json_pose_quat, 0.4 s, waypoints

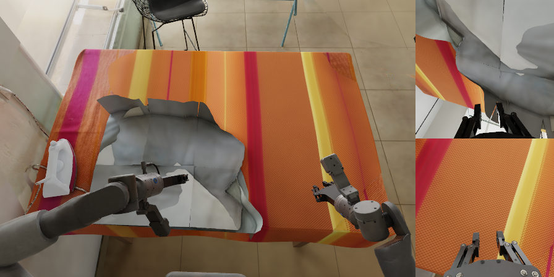R 430 -391 130, 60 10 -80, 36 -92 16, 26. L 423 50 217, 44 -36 -82, 5 92 -38, 24. Camera 130 -58 1013, 47 3 -88, 2 -100 -3
{"right": {"position": [0.430, -0.391, 0.130], "rotation": [0.016, 0.926, 0.201, 0.318], "gripper": 0.026}, "left": {"position": [0.423, 0.050, 0.217], "rotation": [0.224, -0.022, 0.955, -0.194], "gripper": 0.024}}

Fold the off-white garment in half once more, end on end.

{"done": true}
